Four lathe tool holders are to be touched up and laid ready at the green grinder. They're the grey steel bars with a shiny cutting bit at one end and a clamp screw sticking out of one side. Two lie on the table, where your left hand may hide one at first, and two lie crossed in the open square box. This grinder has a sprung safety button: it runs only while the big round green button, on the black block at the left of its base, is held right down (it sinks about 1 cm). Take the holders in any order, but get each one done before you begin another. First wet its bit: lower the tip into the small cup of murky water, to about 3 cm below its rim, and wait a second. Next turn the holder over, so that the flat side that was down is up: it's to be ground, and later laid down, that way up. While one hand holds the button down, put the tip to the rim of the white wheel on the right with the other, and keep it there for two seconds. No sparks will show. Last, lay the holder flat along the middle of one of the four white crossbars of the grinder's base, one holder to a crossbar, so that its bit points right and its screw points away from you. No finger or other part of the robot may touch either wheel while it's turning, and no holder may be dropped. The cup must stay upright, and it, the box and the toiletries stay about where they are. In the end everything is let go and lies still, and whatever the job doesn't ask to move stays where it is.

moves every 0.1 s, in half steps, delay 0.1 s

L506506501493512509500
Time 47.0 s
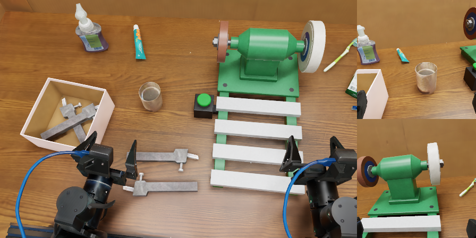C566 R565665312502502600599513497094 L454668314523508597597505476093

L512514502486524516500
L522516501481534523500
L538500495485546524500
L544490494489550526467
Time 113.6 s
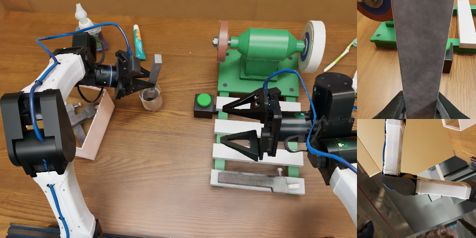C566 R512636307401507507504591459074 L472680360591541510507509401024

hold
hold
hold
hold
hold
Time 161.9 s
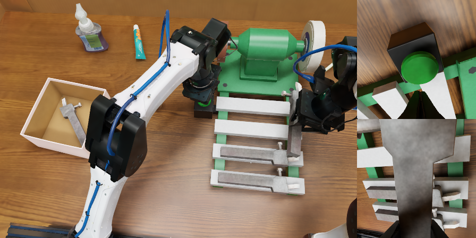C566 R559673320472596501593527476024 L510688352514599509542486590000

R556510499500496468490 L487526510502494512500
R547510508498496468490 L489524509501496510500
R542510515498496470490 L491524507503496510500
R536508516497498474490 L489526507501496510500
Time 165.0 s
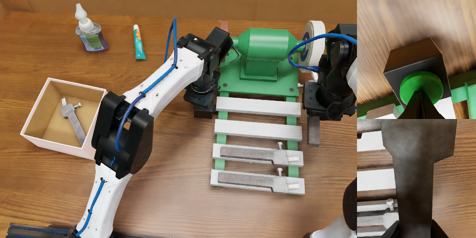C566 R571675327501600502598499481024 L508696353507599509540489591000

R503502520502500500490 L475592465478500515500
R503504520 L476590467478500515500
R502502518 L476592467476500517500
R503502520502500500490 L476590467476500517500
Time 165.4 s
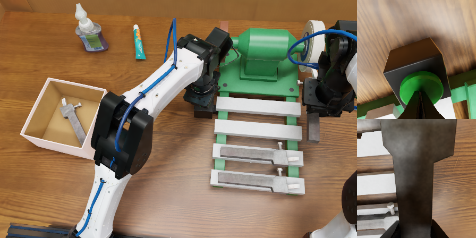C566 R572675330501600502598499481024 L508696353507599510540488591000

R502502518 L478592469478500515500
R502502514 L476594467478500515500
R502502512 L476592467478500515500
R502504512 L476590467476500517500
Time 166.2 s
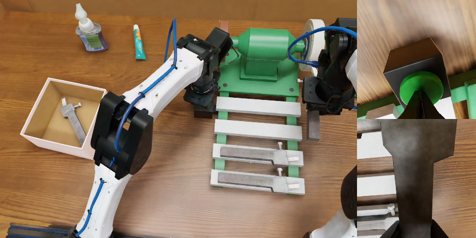C566 R572674330501600501598499481024 L508696353507599510540488591000

R501502508 L478590469478500515500
R501502508 L476590467476500517500
R501502508 L476590467476500517500
R501502508 L476592469478500515500
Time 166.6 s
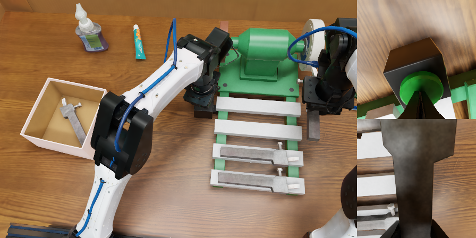C566 R572674330501600501598499481024 L508696353507599510540488591000

R501502508 L476592467476500515500
R501502508 L476590469478500515500
R501502508 L478590469478500515500
R501504508 L478590467478500515500
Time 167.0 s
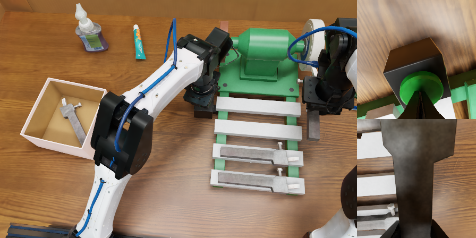C566 R572674330501600501598499481024 L508696353507599510540488591000

R501502508 L476590467476500517500
R501502508 L476590467476500517500
R501502508 L478592469478500515500
R501502508 L476594467476500517500
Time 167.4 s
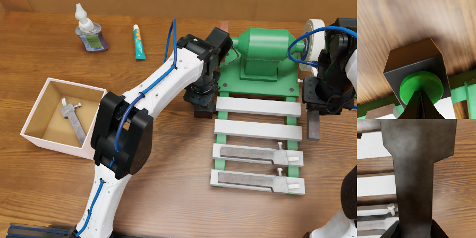C566 R572674330501600501598499481024 L508696353507599510540488591000

R501502508 L476592469478500515500
R501502508 L478592469478500515500
R498502486502506500490 L476590467478500515500
R495502464502512500490 L476592467476500517500
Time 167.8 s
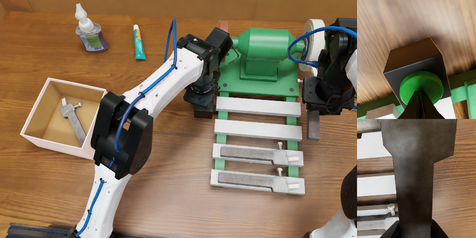C566 R572674330501600501598499481024 L508696353507599510540488591000

R487506443502526500490 L483564478483500512500
R478504424500540500490 L493538491491500505500
R471500431496550501490 L496514497496500502500
R463498446496552501490 L501486504500500500500
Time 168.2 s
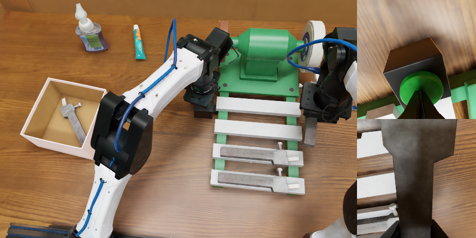C566 R569676325502600503594500467024 L508696353507599510540488591000

R469498462498540500490 L502482504502500500500
R472502467496540501490 L495456495502502500500
R474502473496540501490 L488434485504504501500
R473500477498538500490 L488416481506506501500
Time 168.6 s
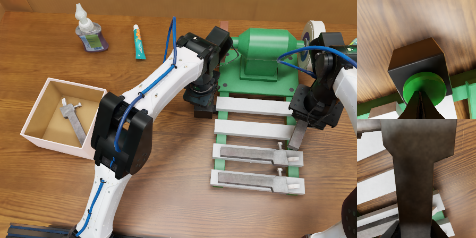C566 R564677325502600503586500449024 L507694351504600507541492591000

R471502479498538500490 L476398487512510498500
R471506481496538501490 L467388492518514498500
R472508483494540499490 L457378495520516497500
R474510485494540499490 L439396494520518499540
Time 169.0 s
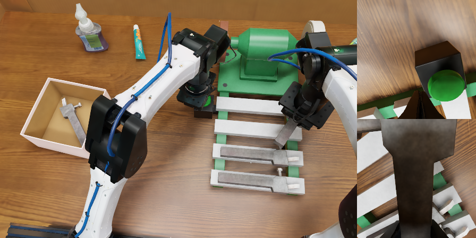C566 R559677326502600504576502435024 L502685346500600506545494589000

R474510489494540499490 L422422502518518502540
R477508493494540499490 L406442504515520504526
R485504492496530499490 L431450511514516502505
R483500494498530498490 L435454510516518502500
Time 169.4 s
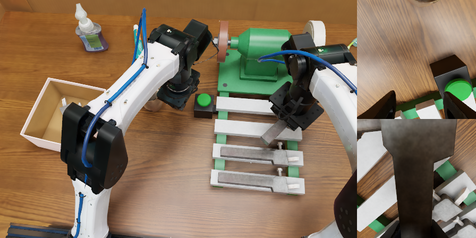C566 R554679326502600502564500423024 L488680345496600508550495586043

R481500494498530498490 L431456511518520502500
R475502497498534496490 L414456509517520504500
R483502496498528496490 L431454511516516502500
R483500496498530496490 L433456510516518502500
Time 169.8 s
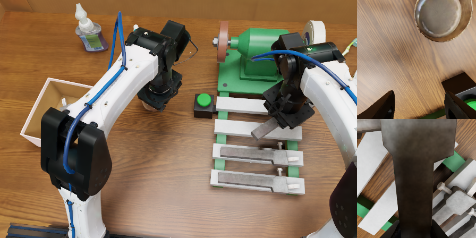C566 R550680328502600502554501416024 L478680345494599511555494583043

R483500496498532496490 L429460509516520502500
R479502497496534497490 L414462509517520504500
R485502494496526497490 L433460509517518504500
R487502494496528497490 L435460508515520506500
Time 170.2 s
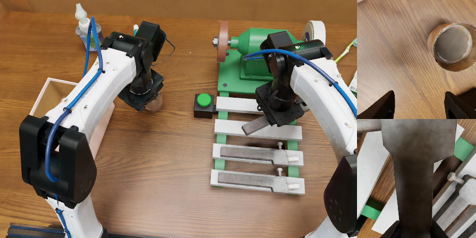C566 R546681330502600501540500408024 L465680345491599514560494580043

R485502492496530497490 L429462509515520506500
R479502495498534496490 L412464509517520506500
R487502490496526497490 L431460509517518504500
R487506492496528497490 L432460507515520506500
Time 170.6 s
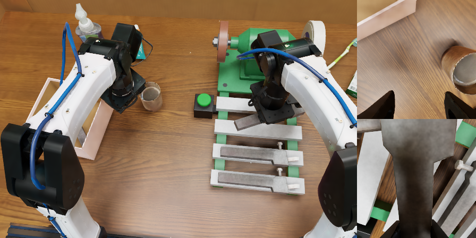C566 R543682331502600501529500404024 L454680345489598516564495576043

R487508494498530496490 L429462509517522506500
R481512494498534496490 L412466507517520508500
R487508492496526497490 L432464507515518508500
R493516491496528497490 L436462506515520508500
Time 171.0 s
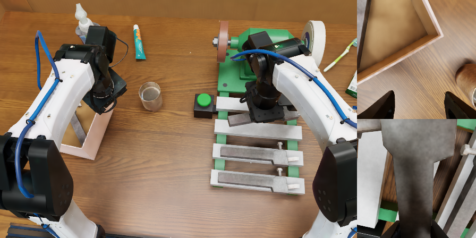C566 R539684332502600500513500401024 L441680345487597519569495572043

R493528491496530497490 L431464509515522508500
R491538489496534497490 L412464507515522510500
R495536478491526495490 L434464506515520508500
R506550467487522494490 L438466506515522508500
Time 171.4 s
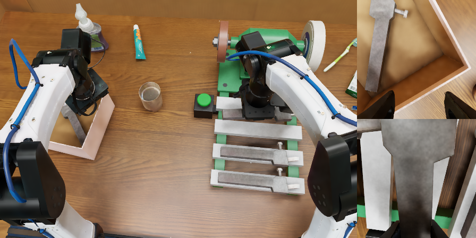C566 R536687337500600504499504400024 L429680345485596522574496568043

R511562462487520494490 L434466506515522510500
R513568460487518494490 L426468505515520510500
R515562458485514494490 L438466506515520508500
R515542458485510494490 L456474506515522508500
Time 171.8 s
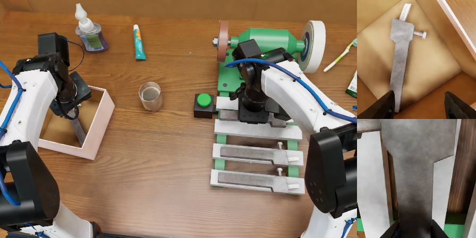C566 R535694337500600504491504400024 L418681345482595525577498564043

R513526460487506494490 L471480508515522506500
R513516462487502494490 L481482506515520506500
R514516464489502493490 L485480508515518504500
R514514464489500493490 L487476508515516504500
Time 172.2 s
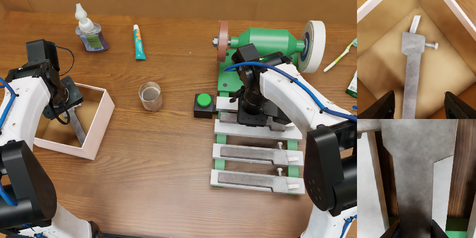C566 R536696336500600503488503401024 L412685345480594528582501558043

R514514464489500493490 L487472508514514502500
R510510470491500495490 L487472510514514502500
R506502483496500497490 L487472510516512502500
R505498489 L489472511516512502500
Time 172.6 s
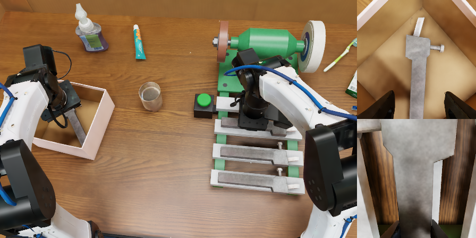C566 R537699333502600500488500401024 L410687345479593530584502554043

R503494494 L495468509514510500500
R503494496 L499462510514508500500
R502494498 L502460512514506500500
R500494500 L502460512514506500500
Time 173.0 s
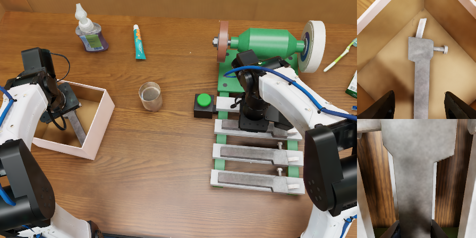C566 R537699332503600498488499401024 L409688345479593530585502553043

R500494500 L502460512516506500500
R500494500 L502460512516506500500
R500494500 L501466510512504498500
R500494500 L501482506506504497500
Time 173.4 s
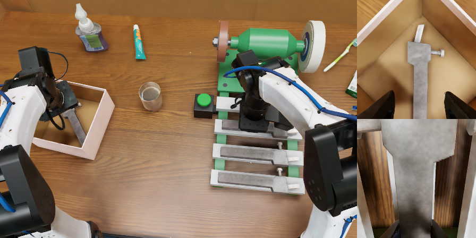C566 R537699332503600498488499401024 L409684346479591535586500551043

R500494500 L501494504
R500498500 L499496504
L499494504
L499494504
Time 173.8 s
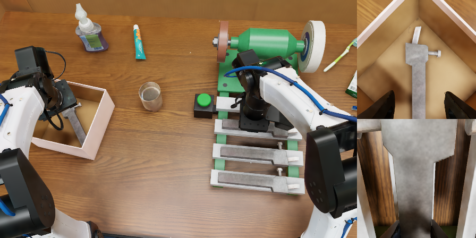C566 R537698332503600499488499401024 L409684346480591536586499550043

L499494504
L499494504
L499494504
L499496504
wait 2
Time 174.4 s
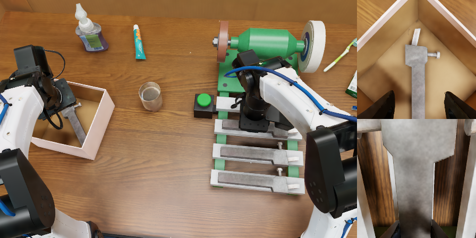C566 R537698332503600499488499401024 L409683346480591537586499550043

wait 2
R498506502 L499530496
R498512502 L501558490
R498516502498500498490 L504590483
R500520500 L506612471490498499500
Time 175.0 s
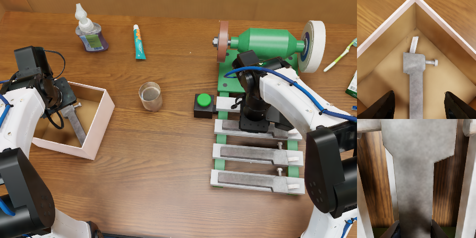C566 R537699332503600498488499401024 L409685348479589541586497550043

R498520502 L505602475490500499500
R498520502 L507598473488500498500
R498518502 L505586477488500498500
R498516502 L505580477488500498500
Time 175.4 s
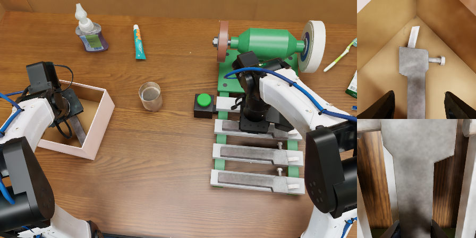C566 R537699331503600498488499401024 L409696348479589541586497550043

R498516502 L505570475490500497500
R500516502 L505562475490500499500
R500516500 L505556475490500499500
R500512500 L505556475490500499500
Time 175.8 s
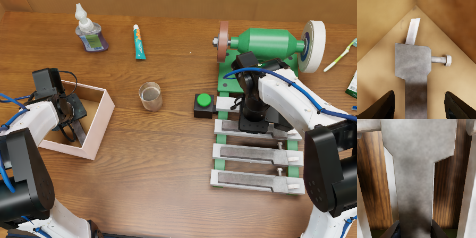C566 R537700332503600498488498401024 L409703348479589541586497550043

R500504500 L505554475490500499500
L505552475490500499500
L504544481490500499500
L502538486490500499500
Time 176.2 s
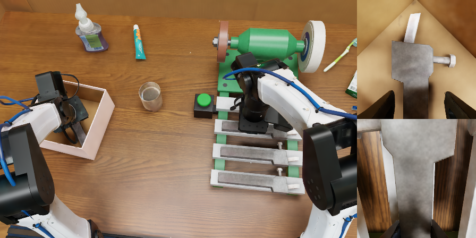C566 R537701332503600498488498401024 L409706348479589541586497551043

L500532488490500499500
R500502500498500500531 L501526490492500499500
R500502500498500500531 L501520492494500501500
R500502500498500500523 L499518492
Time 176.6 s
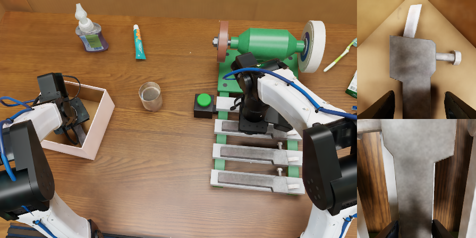C566 R537701332504600498488498401042 L409708347480590539586497551043

L499518494
R496498502 L499518492
R496498502 L499514494
R496498502 L499508496
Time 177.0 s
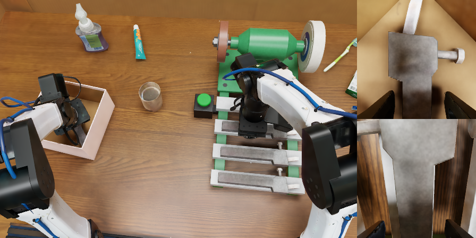C566 R537701332504600497488498401054 L409710347480591538586498551043

R496498502 L499504496
L498504496
L500502498
L499504496
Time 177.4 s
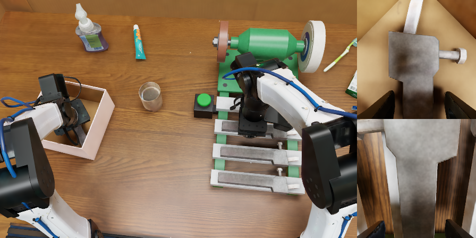C566 R537701332504600498488498401054 L409710347480591537586498551043

L501504496
L501504496
L501504496
L501504496
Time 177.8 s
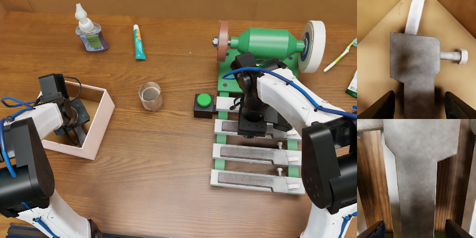C566 R537701332503600497488498401054 L409710347479590537586499551043

L503504496
L503504496
L502502498
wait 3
L500500500500500498460
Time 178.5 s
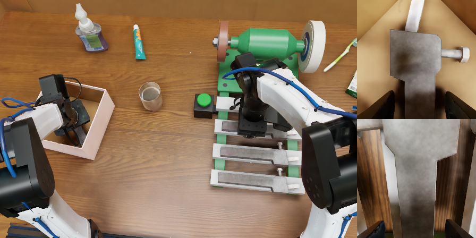C566 R537701332503600497488498401054 L409710346479591537586499551043

L500500500500500498460
L502500500500500498477
L502500502500500498476
L502500502500500498476
R499480506504498503500 L497474521508500501490
R497460510509496505500 L489448542514500502490
R497428508514492512500 L489414542514500502490
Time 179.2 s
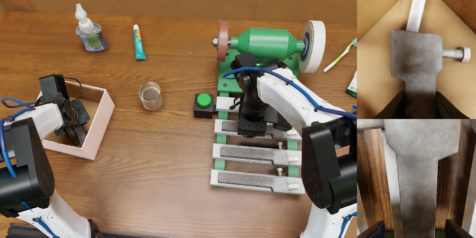C566 R537701333503600498488498401054 L409710346479591536586499551024

R500404498516486518500 L489382544519500504490
R494394497521480526500 L489352544523500505490
R496420502521484520500 L487364544527500507490
R494434497519484522500 L488350546529500508490
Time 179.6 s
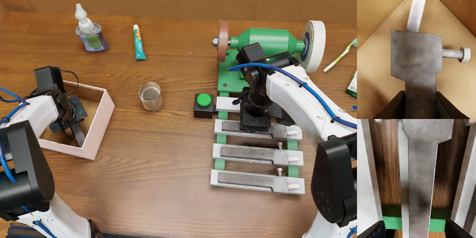C566 R535688333493600506494506400054 L409701346480592533586500551024

R491450493515484520520 L490352535525500507490
R491452489517482522520 L494346529523500505490
R491456489517482520510 L492338535529500506490
R496474486510488515500 L491364537529500506490
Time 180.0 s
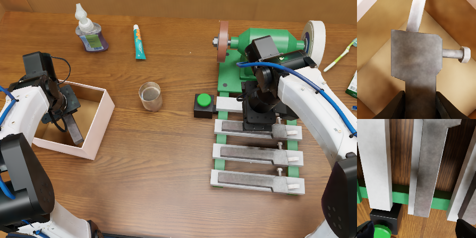C566 R533682333485598512500512401074 L409690346481593532586501550024

R494478485510488515500 L502368530526498501490
R492476485512486519500 L512368519521494493490
R494472485514486518500 L516366518523492491490
R490466485519482522500 L533380524524486483490
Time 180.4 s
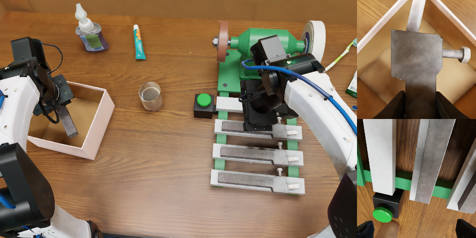C566 R531679333476596516505518402074 L409679346483594530586499551024

R484466484519480524500 L551402518519480471490
R481466480520478528500 L568420516515474462490
R479466480522478529500 L577430521513472458490
R479466478522476529500 L580434524510468454490
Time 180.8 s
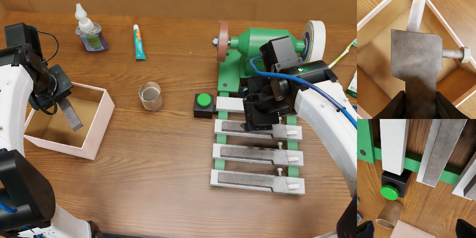C566 R527674333461589524510531405074 L417670345494596527579488561024

R477466479522476529500 L582436524508466453490
R477466479522474529500 L582434524508464453490
R477466479522474529500 L584430524506464453490
R477466479522474529500 L584430526504462453490
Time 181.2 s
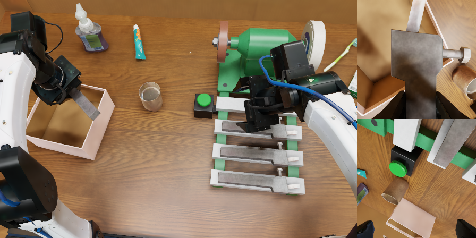C566 R524669333448580529514541410074 L427665345508597523566478572024

R477464477522476531500 L586432525502462451490
R477466477522476531500 L586434527500462452490
R479464474524476531500 L588434527498462450490
R479464474524474531500 L590436529496462450490
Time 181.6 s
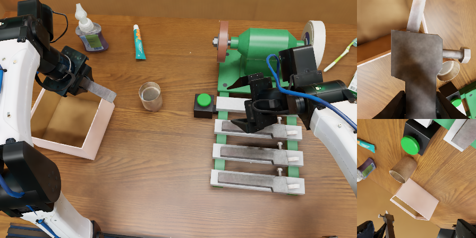C566 R520665333434568531516554417074 L438660348523595520547471584024

R479464474522474531500 L592436529493462448490
R479464474522474531500 L593436533492464449490
R478466472524474531500 L595436534492464449490
R480464470524474531500 L597438536489464447490
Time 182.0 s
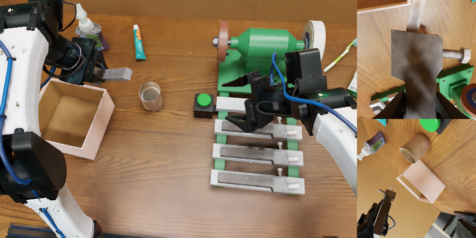C566 R516660333421553531516565426074 L448656352537591518525471592024

R480464470522474531500 L599438534485466445490
R482464470522476531500 L599440530481468446490
R482466470522476531500 L598440526479468446490
R484470468518476530500 L597454520477470446490
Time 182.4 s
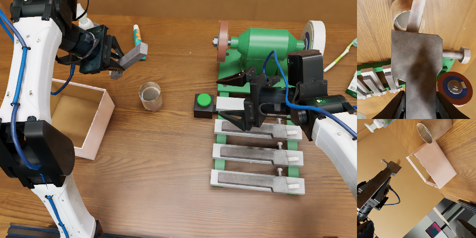C566 R511654332410534527512579440074 L461654359552584516502480598024

R488472467512478529500 L591462519480474450490
R492482471505482522500 L576466513484480456490
R496492472500486518500 L555482501488488465490
R499498476500488514500 L537492493491494475490
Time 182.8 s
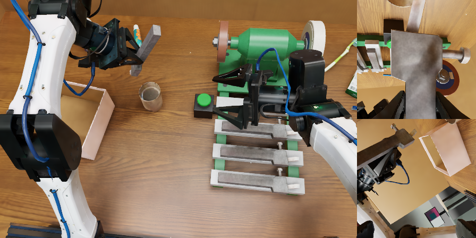C566 R509649331405521522507587450074 L470654363562576516487489599024

R499504478495490511500 L529494490496498480490
R500508482495492509500 L525488493500500482490
R502510484495492509500 L525480491504500483490
R502512484495494507500 L525474491504502483490
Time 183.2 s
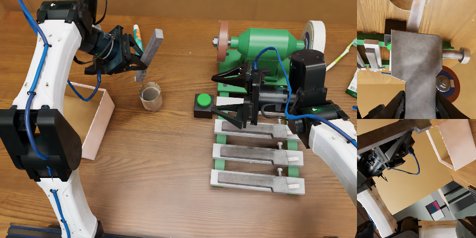C566 R508647330403516519505588453074 L470661363563576514485494599024

R502512484495494507500 L525470491506502483490
R502510486497494506500 L525464493508502483490
R502512486495494507500 L525466491508502483490
R502514484493496505500 L525456491508502483490
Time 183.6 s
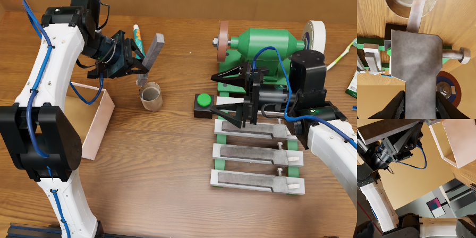C566 R508646330402512517503589455074 L470665363563576513485495599024

R504516483492496503500 L525448491508502483490
R504514485492496501500 L525442493510502483490
R504514485 L525442493510502483490
R504512487 L525442493510502485490
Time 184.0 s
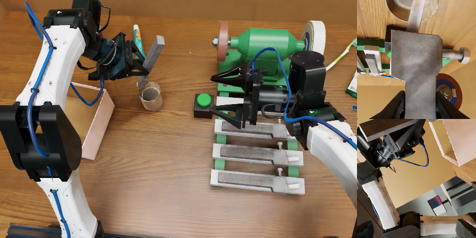C566 R508647329402512516503588453074 L471665362563576513485496599024

R503510490 L525442493510502485490
R503506494 L521444491510502485490
R504502498 L517450494508502487490
L511468495505502491490
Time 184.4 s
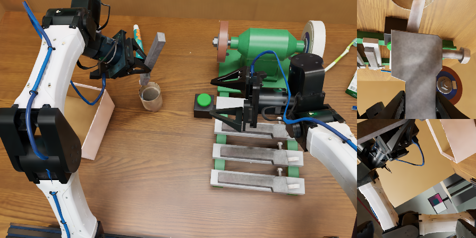C566 R508648328402512515503587451074 L473660362567572515485493599024

L506488499
hold
hold
L498502502
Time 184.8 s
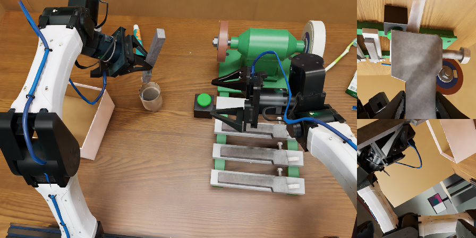C566 R508648328402512515503587451074 L474658361569571515485493599024

L498502502
L499502504
L499502504
L499502504
L498504502
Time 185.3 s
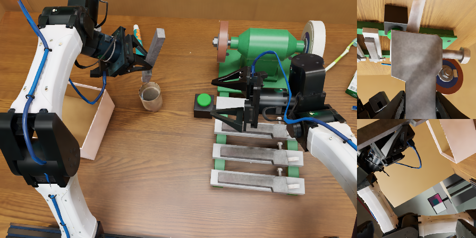C566 R508648328402512515503587451074 L474657361569571516485493599024

L498506502
L498506502
L500528502
L502550502
L502576498
